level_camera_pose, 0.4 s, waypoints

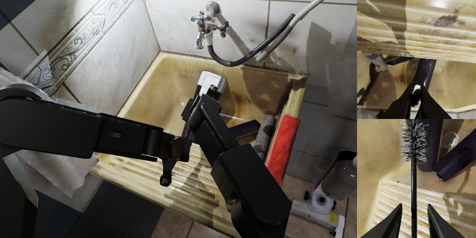R -101 708 493, -35 86 37, 79 48 -38, 36. L -139 680 370, 13 91 39, -95 0 31, 11. Camera 986, -18 80 57, 98 21 0
R475677373465586537579548462036 L465670342513591539405500531011

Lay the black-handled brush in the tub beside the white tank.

R487660361466582545584548476052 L465670342513591539405501531000
